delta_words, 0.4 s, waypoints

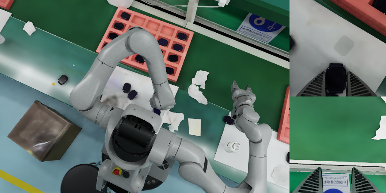R 493 1218 355, 26 71 66, -93 0 36, 61. L 61 1366 310, -6 98 20, 97 1 24, 43. Camera 1392, -1 97 24, 100 1 0

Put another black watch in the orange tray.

R tipaway 0 open 1 L right 3 up 16 away 1 tipright 1 close 6
